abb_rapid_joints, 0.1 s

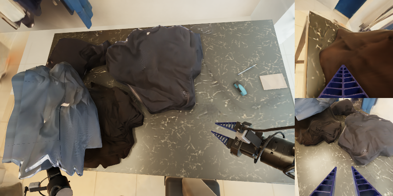R joints 22 -149 -40 -137 -144 -6 -109, 363 19 276, 42 75 -52, 87 -49 0, 35. L joints -6 32 86 -70 44 46 86, 176 854 76, 53 76 -37, 74 -19 65, 0. Camera 296 205 896, 29 13 -95, 4 -99 -13
T_ROB_R: MoveAbsJ [22.5,-149.2,-40.4,-136.5,-144.5,-6.4,-109.2], vmax, fine, tool0;
T_ROB_R: g_MoveTo 35.0;
T_ROB_L: MoveAbsJ [-6.1,32.2,85.6,-70.4,44.5,45.8,86.2], vmax, fine, tool0;
T_ROB_L: g_MoveTo 0.0;

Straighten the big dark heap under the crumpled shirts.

T_ROB_R: g_MoveTo 36.5;
T_ROB_L: MoveAbsJ [-6.9,32.3,85.1,-70.1,43.6,45.4,85.7], vmax, fine, tool0;
